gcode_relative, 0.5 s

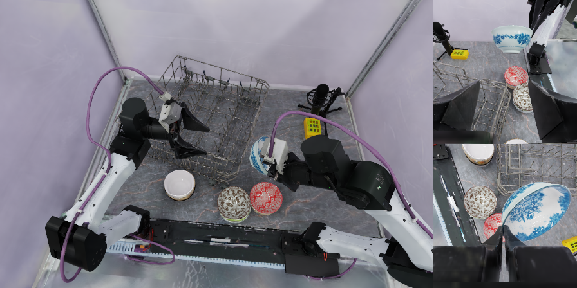R 124 -102 326, 35 69 -63, 94 -29 20, 4. L 204 87 343, 1 -100 -1, -100 -1 2, 76. Camera -161 27 940, 51 4 -86, 9 -100 1

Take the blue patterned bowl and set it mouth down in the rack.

T1 G91 G1 X16.1 Y33.2 Z-13.4 A26.8 B1.6 C-0.7 S0.0
T2 G91 G1 X-0.8 Y-0.5 Z-0.4 A-0.1 B0.0 C-0.3 S75.2
